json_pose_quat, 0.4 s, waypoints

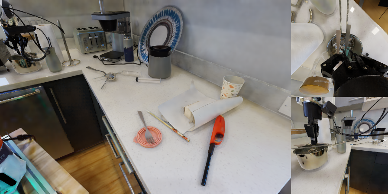R 394 638 136, -1 18 -98, -100 -9 -1, 23. Camera 71 -605 410, 68 47 -56, 56 -83 -2
{"arm": {"position": [0.394, 0.638, 0.136], "rotation": [0.064, -0.734, 0.673, 0.064], "gripper": 0.023}}

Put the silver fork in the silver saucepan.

{"arm": {"position": [0.388, 0.483, 0.156], "rotation": [0.061, -0.719, 0.689, 0.065]}}
